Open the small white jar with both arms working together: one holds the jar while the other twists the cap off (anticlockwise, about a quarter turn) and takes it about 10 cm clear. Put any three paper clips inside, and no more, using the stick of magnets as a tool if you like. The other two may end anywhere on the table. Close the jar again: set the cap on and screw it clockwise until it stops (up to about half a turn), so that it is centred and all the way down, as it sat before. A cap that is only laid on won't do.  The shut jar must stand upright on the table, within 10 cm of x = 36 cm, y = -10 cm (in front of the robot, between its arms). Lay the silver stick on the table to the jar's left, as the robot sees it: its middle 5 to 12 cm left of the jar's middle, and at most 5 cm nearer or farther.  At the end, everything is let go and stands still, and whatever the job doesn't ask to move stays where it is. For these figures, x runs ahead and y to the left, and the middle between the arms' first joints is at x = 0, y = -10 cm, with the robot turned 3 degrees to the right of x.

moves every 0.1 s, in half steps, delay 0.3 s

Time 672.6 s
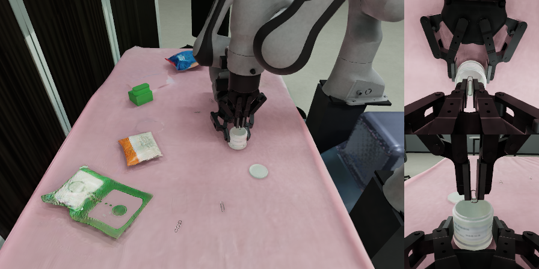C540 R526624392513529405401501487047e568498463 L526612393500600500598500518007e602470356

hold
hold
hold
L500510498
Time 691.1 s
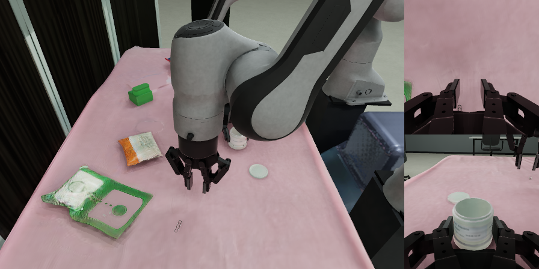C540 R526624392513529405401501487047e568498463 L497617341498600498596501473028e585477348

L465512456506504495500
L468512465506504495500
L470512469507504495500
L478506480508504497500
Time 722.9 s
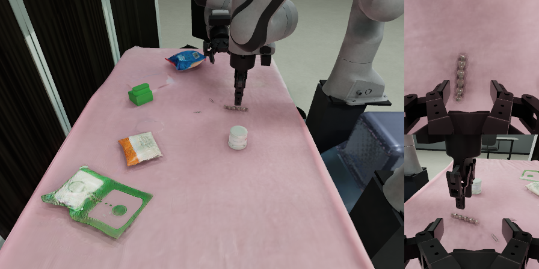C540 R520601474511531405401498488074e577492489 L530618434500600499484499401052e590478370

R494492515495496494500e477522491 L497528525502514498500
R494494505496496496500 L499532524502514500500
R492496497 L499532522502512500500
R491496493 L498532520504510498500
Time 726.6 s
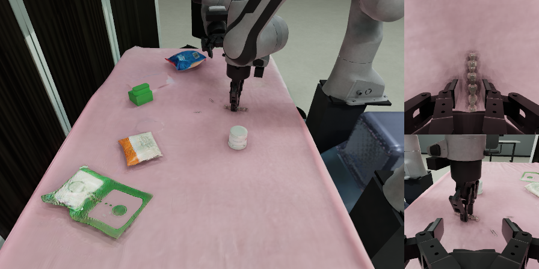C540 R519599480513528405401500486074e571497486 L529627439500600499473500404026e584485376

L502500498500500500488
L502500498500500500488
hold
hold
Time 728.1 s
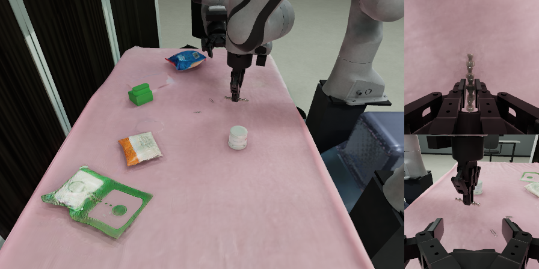C540 R519599480513528405401500486074e571497486 L528615434500600500474500404012e590478369

L508476427
L504478415
L502482431
L501484423
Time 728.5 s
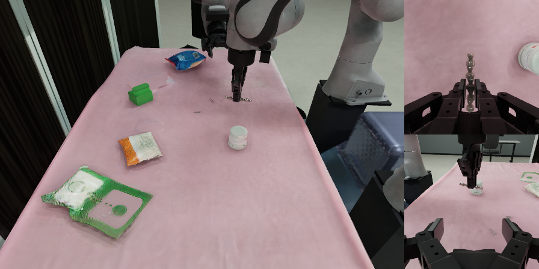C540 R519599480513528405401500486074e571497486 L527608421500600500474500404012e598472362

L499486420
L498490408
L498492428
L496498426
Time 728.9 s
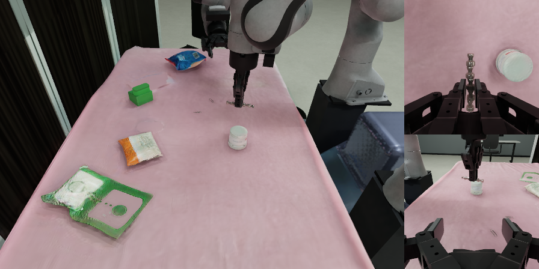C540 R519599480513528405401500486074e571497486 L528607410500600500474500404012e602470358

L495502424
L494508414
L492508432
L490516431
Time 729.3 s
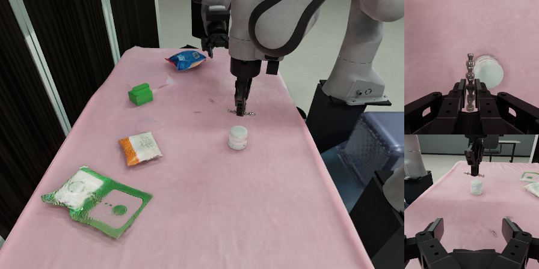C540 R519599480513528405401500486074e571497486 L528606398501600499474499404012e605468355

L490524431
L489532423
L491526441
L490540445
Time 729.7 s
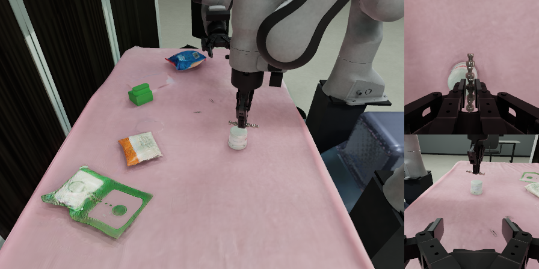C540 R519599480513528405401500486074e571497486 L527608388502600499474499404012e606468352

L489550453
L487558457
L486550467
L485552478
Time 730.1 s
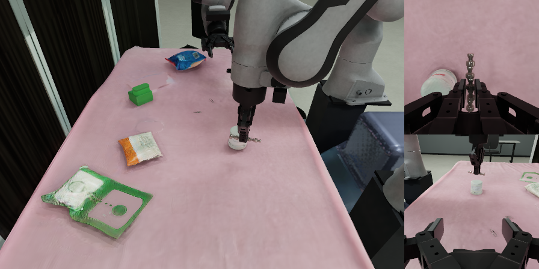C540 R519599480513528405401500486074e571497486 L528612377501600499474500403012e604468351

L482548486
L483544490
L483542490
L483538492
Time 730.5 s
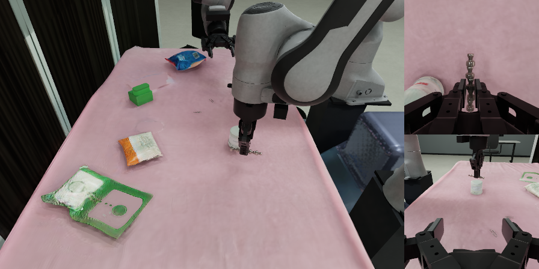C540 R519599480513528405401500486074e571497486 L528618373501600500474500403012e600470351

L483530494
L483528494
L481526496
L481526496
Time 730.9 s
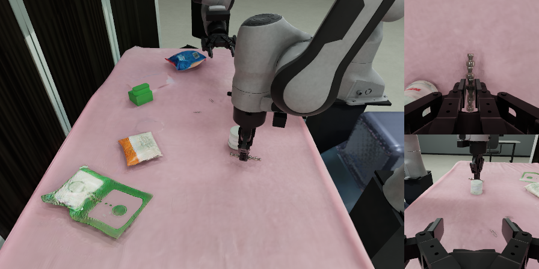C540 R519599480513528405401500486074e571497486 L528622372501600500474500403012e596471351

L481526496
L481524496
L479522496
L479520496
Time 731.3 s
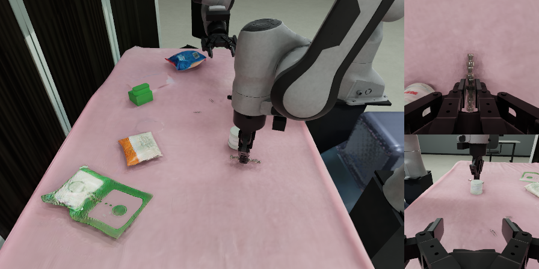C540 R519599480513528405401500486074e571497486 L528624372501600500474500403012e595472352

L479520496
L479518496
L479518496
L479516496
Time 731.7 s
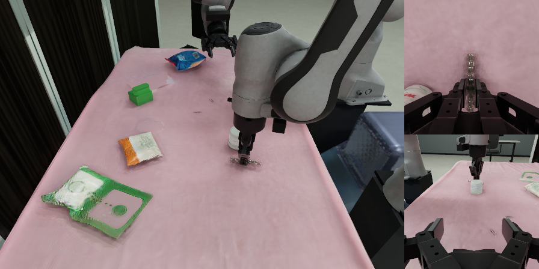C540 R519599480513528405401500486074e571497486 L528625372501600500475500403012e593472352

L477516497
L477514497
L477514497
L482514498
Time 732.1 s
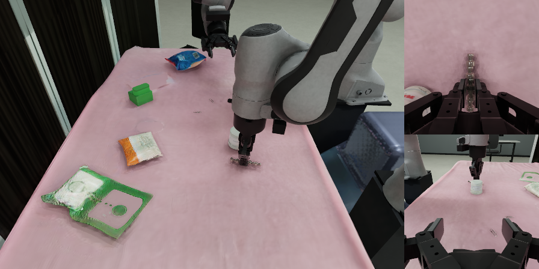C540 R519599480513528405401500486074e571497486 L529626372501600500475500403012e593473352

L486512500
L492508501
L498504500
L502504500
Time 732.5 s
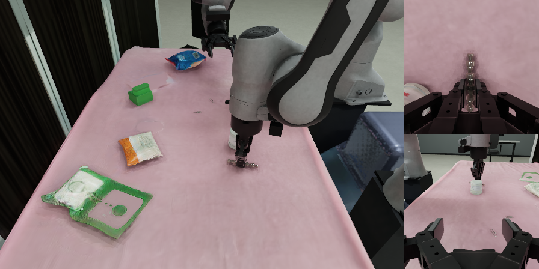C540 R519599480513528405401500486074e571497486 L526627371500600500473500404012e591473352

L504504500
L504504500
L504504500
L504504500
L504504500
L504504500
L504504500
L504504500
L504504500500498498522
L504504500500498498522
L504504500500498498522
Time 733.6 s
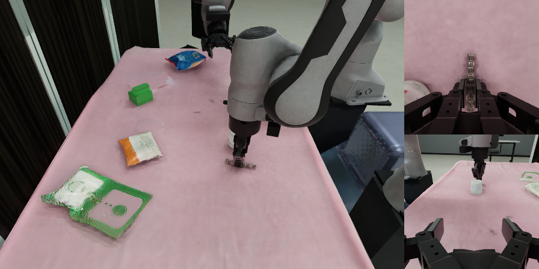C540 R519599480513528405401500486074e571497486 L525627371500600500473500404012e590474352

L500500500500500500513
hold
L500496504
L500496504
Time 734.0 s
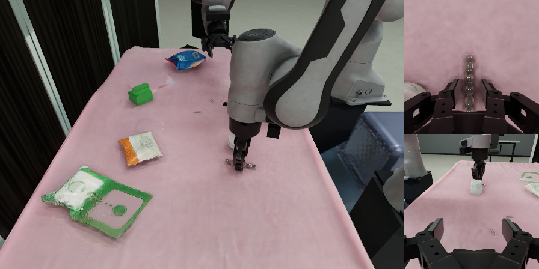C540 R519599480513528405401500486074e571497486 L526628371501600500473500404034e590474352

L500496504
L500496504
L500496504
L500496504
L500496504
L500462504
L500430504
L500384504
L504346502
L508336499
L516342498
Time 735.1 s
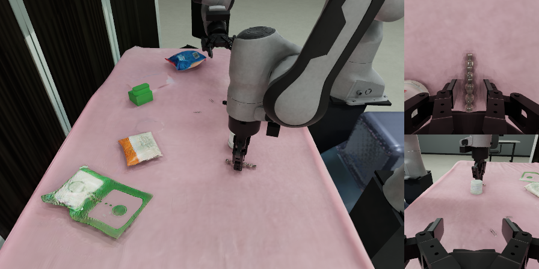C540 R519599480513528405401500486074e571497486 L525626371500600499473500404034e592473352

L522378499
L524410501
L526448501
L525472503504500496500
